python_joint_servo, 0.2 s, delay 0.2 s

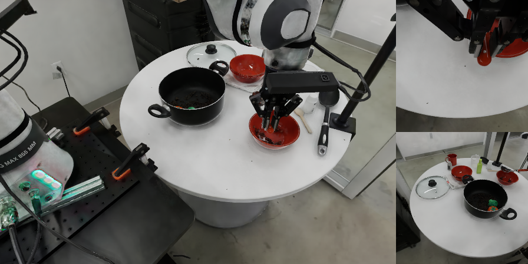R joints -37 34 8 -115 -25 140 -55, 483 -301 165, -19 -13 -97, 72 -69 -5, 16. Camera 65 -463 625, 45 47 -76, 69 -72 -4
arm.servo_j([-0.645, 0.595, 0.144, -2.000, -0.444, 2.441, -0.968])
arm.gripper.move(0.016)

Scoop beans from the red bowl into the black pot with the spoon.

arm.servo_j([-0.538, 0.465, 0.152, -2.200, -0.585, 2.520, -0.905])
arm.gripper.move(0.000)
